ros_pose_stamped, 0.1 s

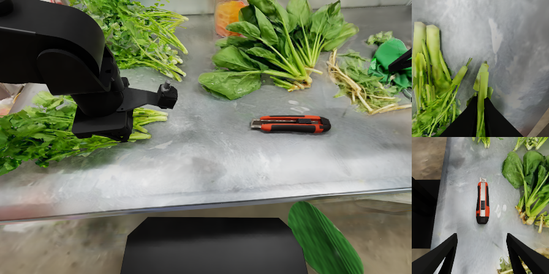R 426 -270 130, 0 75 -67, 100 0 0, 62. L 389 179 29, -5 7 -100, -98 -19 3, 7. Base. Camera 220 24 318, 50 1 -86, 1 -100 0
right_pose: {position: {x: 0.4263, y: -0.2696, z: 0.1302}, orientation: {x: -0.645, y: -0.645, z: -0.288, w: 0.290}}
right_gripper: {position: 0.0618}
left_pose: {position: {x: 0.3890, y: 0.1791, z: 0.0290}, orientation: {x: -0.771, y: 0.636, z: 0.039, w: 0.012}}
left_gripper: {position: 0.0072}
base: {forward: 0.0000, left: 0.0000, turn_left: 0.000}

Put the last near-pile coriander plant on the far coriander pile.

right_pose: {position: {x: 0.4263, y: -0.2694, z: 0.1301}, orientation: {x: -0.645, y: -0.646, z: -0.287, w: 0.290}}
right_gripper: {position: 0.0621}
left_pose: {position: {x: 0.3909, y: 0.1773, z: 0.0621}, orientation: {x: -0.767, y: 0.638, z: 0.057, w: 0.033}}
left_gripper: {position: 0.0052}
